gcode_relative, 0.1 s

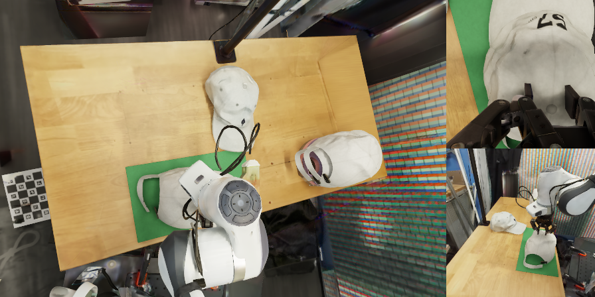R 396 43 123, 1 -14 -99, -99 -14 1, 34. Camera 383 292 886, 19 -35 -92, 15 -91 38

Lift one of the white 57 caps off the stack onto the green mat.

G91 G1 X0.3 Y-0.1 Z0.1 A0.0 B-0.2 C0.1 S50.1
